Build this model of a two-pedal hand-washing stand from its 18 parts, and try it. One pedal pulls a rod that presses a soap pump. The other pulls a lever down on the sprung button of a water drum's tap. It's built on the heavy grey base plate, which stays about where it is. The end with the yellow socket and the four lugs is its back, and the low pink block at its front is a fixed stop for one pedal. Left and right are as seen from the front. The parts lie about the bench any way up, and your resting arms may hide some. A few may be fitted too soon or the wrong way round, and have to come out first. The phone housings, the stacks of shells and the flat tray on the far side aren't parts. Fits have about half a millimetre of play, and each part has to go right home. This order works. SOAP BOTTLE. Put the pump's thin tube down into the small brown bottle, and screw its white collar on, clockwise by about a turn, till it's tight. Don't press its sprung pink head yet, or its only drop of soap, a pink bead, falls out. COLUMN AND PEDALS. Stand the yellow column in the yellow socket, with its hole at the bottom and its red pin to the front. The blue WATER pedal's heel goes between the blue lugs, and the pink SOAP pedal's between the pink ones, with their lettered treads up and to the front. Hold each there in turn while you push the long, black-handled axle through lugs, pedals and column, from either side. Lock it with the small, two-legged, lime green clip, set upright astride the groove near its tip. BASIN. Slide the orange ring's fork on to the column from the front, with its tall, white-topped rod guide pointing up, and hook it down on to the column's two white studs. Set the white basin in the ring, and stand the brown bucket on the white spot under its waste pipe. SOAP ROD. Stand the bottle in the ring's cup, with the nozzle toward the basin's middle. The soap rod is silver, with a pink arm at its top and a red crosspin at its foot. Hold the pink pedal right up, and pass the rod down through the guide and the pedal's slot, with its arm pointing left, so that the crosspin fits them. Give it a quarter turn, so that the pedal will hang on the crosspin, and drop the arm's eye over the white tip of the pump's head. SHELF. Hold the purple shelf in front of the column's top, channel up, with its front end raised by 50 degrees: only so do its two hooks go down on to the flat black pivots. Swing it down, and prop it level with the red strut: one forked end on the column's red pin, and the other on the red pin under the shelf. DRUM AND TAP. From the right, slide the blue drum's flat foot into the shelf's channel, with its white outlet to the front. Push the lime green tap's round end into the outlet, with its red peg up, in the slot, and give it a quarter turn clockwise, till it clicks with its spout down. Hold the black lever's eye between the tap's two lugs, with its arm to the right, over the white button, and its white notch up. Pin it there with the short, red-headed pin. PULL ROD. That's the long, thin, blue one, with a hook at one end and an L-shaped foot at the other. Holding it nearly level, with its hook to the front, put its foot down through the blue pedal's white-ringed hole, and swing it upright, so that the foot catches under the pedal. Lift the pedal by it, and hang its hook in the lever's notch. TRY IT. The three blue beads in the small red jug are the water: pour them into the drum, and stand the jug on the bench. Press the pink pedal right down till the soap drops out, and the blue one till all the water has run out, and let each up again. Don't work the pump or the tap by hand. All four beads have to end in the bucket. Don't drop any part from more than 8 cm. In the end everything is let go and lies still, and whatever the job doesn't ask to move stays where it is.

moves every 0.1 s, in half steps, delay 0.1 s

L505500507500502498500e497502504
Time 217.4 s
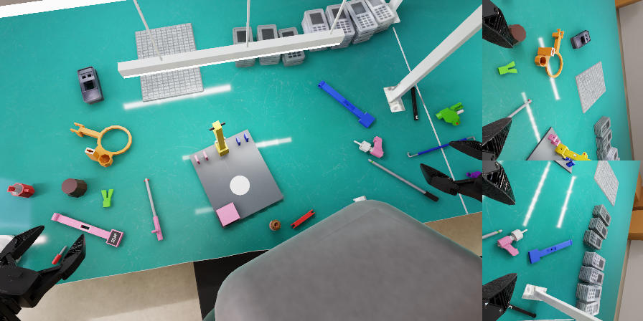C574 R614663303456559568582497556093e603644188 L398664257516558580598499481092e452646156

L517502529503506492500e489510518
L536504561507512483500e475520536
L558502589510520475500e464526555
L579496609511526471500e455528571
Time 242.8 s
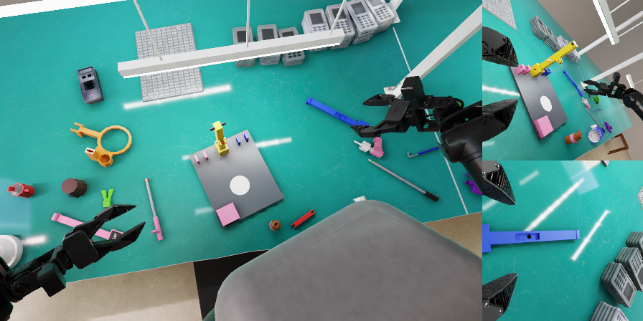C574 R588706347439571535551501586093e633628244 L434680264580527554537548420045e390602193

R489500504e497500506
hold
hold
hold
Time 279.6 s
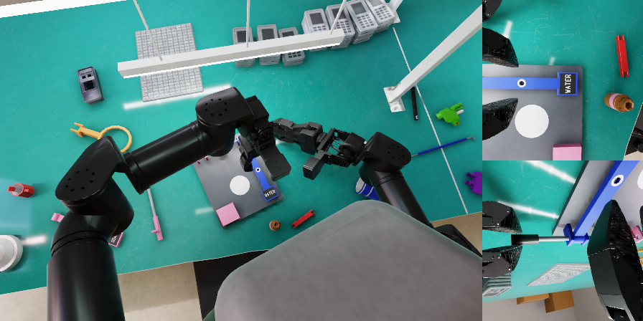C574 R521708338422543545478413545015e600654237 L512702301509598482410500456043e439619262

R494500497
R496500497
R496500497
R496500497
R496500497
R496500497
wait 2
L489500494498498500500e489504494
L459500481494492497500e462514475
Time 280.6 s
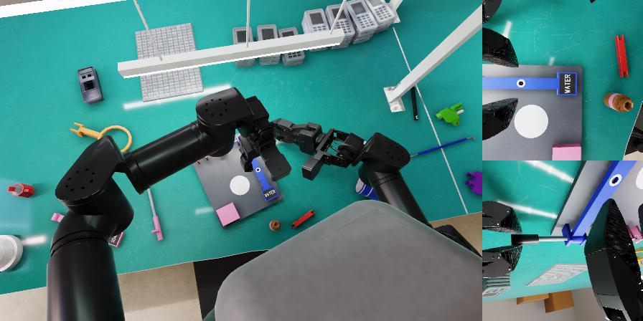C574 R520708338422543545478413545016e600654237 L512702301509598481410500456043e438619261

L417500463489486496500e428524449
L377498450484482497500e403528424
L354492442486480498500e393522404
L345486437489478502500e394510394
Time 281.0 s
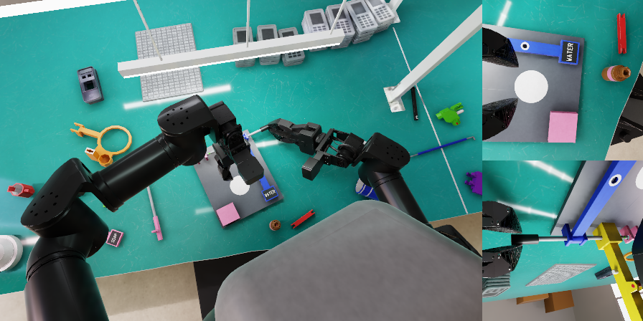C574 R520708338422543545478413545016e600654237 L493702293513596475415498448043e425623251

L351482436493482507500e408498397
L377482446497488508500e431490415
L423486464499492506500e459490446
L466494484e484496477
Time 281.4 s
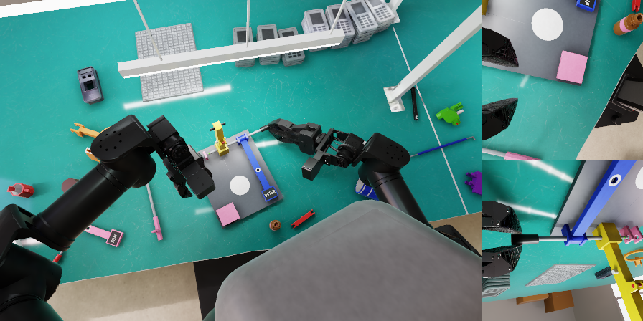C574 R520708338422543545478413545016e600654237 L466698281512595472421492439043e408623233

L493500495
hold
hold
hold
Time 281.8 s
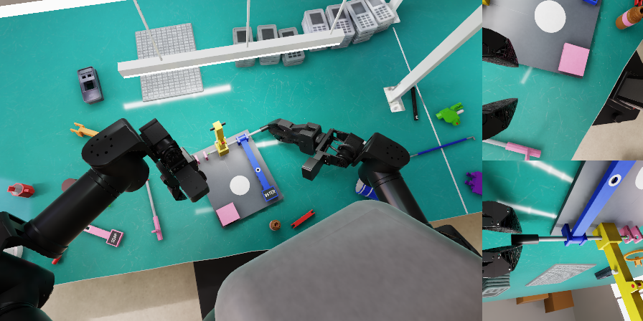C574 R520708338422543545478413545016e600654237 L464698280512595472422491438043e406622230

L480508499498498500500e495498495
L436528493498488500500e478486474
L373550482496474499500e457468446
L314560460496462499500e443452421
L273552440500454500500e439436404
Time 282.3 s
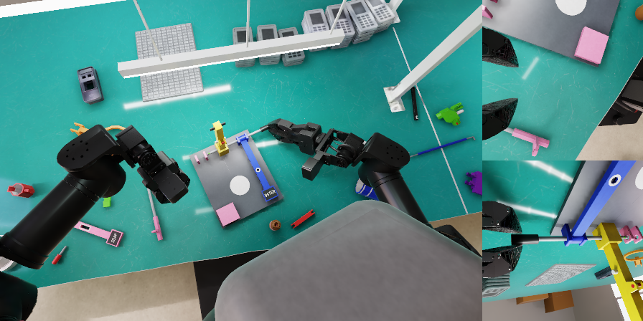C574 R520708337422543545478413545016e600654237 L448704278517595473429493430043e401617223

L250530420504450503500e446424399
L254500409506448503500e458418403
L278476409509454506500e472420416
L323466421509464508500e483434434
